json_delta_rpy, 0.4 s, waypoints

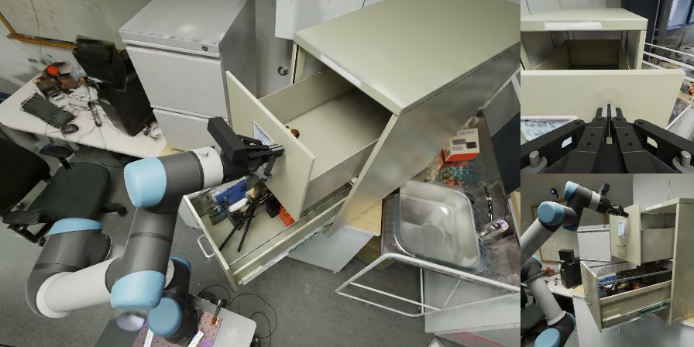R 378 -257 704, 76 -56 -34, -59 -81 0, 1. Camera 20 -354 1150, 53 20 -82, 35 -94 0

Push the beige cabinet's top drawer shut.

{"arm": {"position": {"x": 6.4, "y": -4.2, "z": 1.2}, "rotation": {"roll": -0.1, "pitch": -0.1, "yaw": 0.0}, "grip": 0.00}}
